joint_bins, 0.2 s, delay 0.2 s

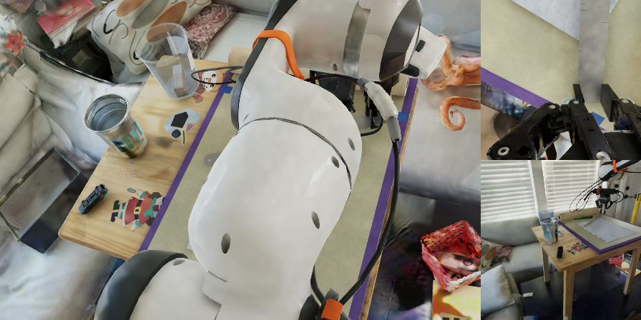R joints -22 26 5 -82 -1 108 57, 659 -208 50, 0 3 -100, 96 28 1, 25. Camera 151 -179 724, 51 26 -82, 13 -97 -22

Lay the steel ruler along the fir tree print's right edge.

127 128 132 128 124 128 102 0
